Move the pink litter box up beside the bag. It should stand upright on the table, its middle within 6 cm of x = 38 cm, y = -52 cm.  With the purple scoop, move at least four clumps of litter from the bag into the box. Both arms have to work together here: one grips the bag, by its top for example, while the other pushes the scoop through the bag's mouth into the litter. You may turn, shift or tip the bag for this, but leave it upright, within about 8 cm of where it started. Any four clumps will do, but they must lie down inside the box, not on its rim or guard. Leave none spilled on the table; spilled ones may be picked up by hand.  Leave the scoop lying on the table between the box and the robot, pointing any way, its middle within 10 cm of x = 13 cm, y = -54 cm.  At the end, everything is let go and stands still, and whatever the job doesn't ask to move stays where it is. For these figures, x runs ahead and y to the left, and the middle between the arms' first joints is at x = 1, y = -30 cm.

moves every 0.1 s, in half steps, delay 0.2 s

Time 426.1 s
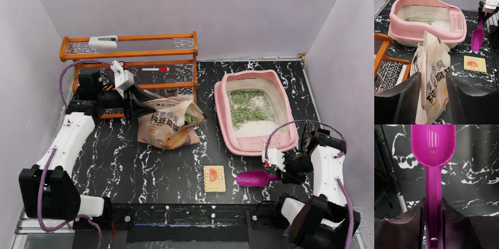C559 R582719324458591504511500599020 L473666369597513518519494402039

R522550504503494492490 L474428507503492489500
R519552497500496494490 L483456502496492493500
R516538497499496493490 L490480501489492497500
R516524499500494492490 L490496504483490499500
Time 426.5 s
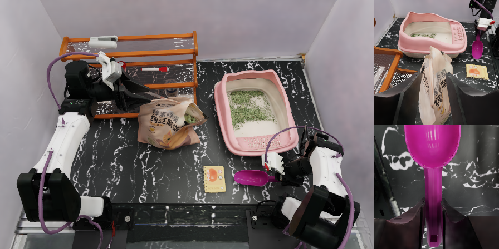C559 R583726325457590504510500599021 L470655370598504518518502402039

R514510501502494493520 L488504505480488499500
R514504501502494493520 L488506505479488500500
R514504501502494493519 L488506505482488501500
R510504499500494494500 L491506505484490501500
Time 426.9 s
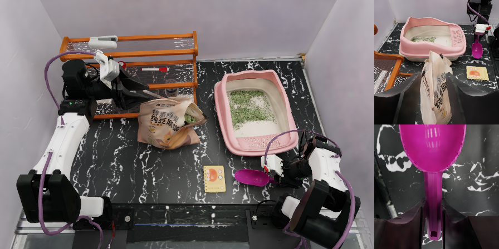C559 R583730324458590504510501599029 L470653370599503517517503401039

R509502498 L494506503487492501500
R503502497 L499504501490496501500
L500504500493498501500
R500470492496500501500
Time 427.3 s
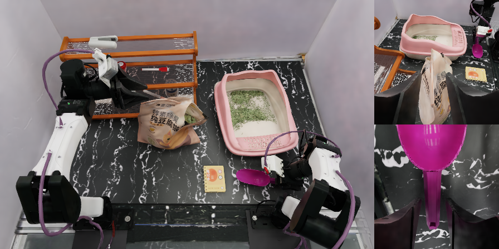C559 R585730325460592504508500600039 L469653371598504521521498402039

R501442486494500503500
R499442487494500503500
R503432494
R500436494499500501500
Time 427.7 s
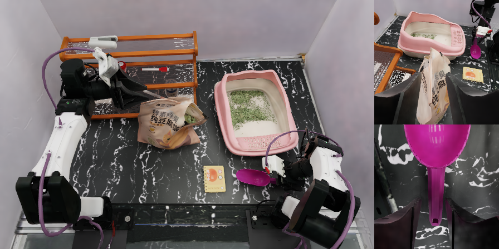C559 R586727324460592502508501600039 L468653370597505522522494403039

R503434497
R501448499
R499454496
R497460494
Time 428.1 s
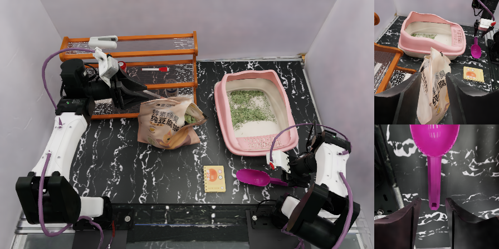C559 R587719324460592503508501600039 L468653370597505522522495403039

R501458499501500501500
R503460500
R501464499
R499466499
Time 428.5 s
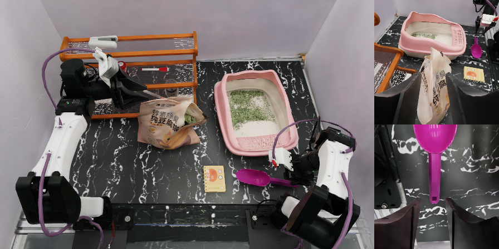C559 R587715324460592502508501600039 L468653370597505522522495403039

R497466500
R497468500
R499474499
R499480499
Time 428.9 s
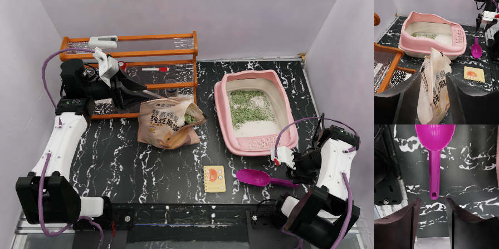C559 R588712324460592503507500600039 L468653371597505522522495403039

R499484499
R499484501
R499484501
R499484501
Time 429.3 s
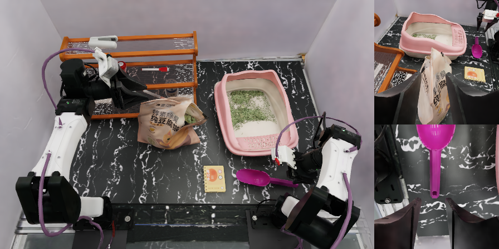C559 R588711324460592502507501600039 L468653371597505522522496403039

R499488501
R497494500
R497498500
hold
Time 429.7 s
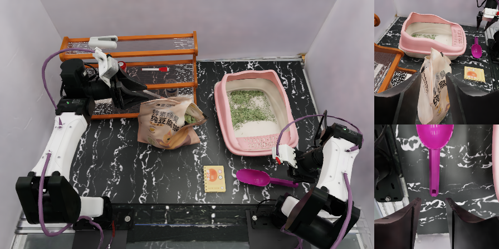C559 R588709324460592503507500600039 L468653371598505521522496402039

hold
hold
hold
hold
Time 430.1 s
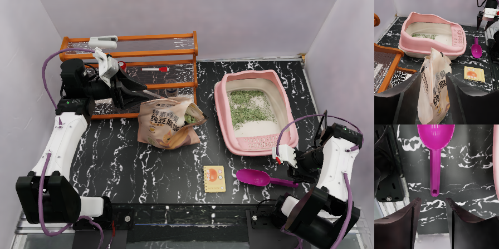C559 R588709324460592502507501600039 L468653371598505521522496402039

hold
hold
hold
hold
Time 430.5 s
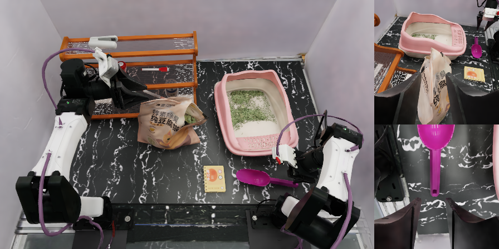C559 R588709324460592502507501600039 L468653371598505521522496402039

hold
hold
hold
hold
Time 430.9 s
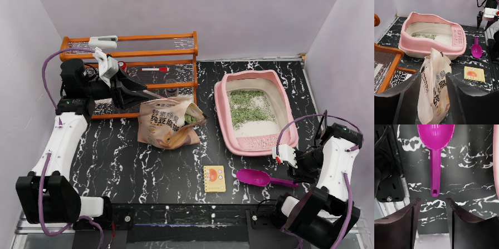C559 R588709324460592502508501600039 L468653371598505521522496402039

done
